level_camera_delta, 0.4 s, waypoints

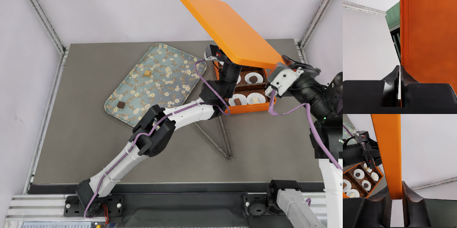R 264 526 445, -47 6 88, 47 -83 30, 17. L 209 551 562, 25 -74 62, -80 -52 -29, 2. Camera 951, -3 87 49, 100 4 0

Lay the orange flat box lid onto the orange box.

R497491500503497499483 L499499503499498501498
